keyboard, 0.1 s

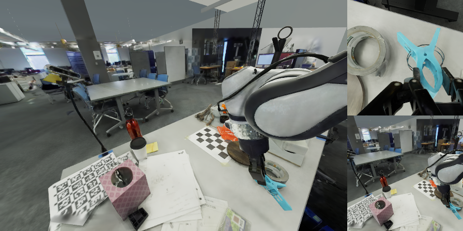R 268 361 229, 32 92 -22, -59 1 -81, 34. Camera 479, -3 46 89, 100 6 0

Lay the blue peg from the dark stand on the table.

> a5 f17 s2 k1 l1 x34
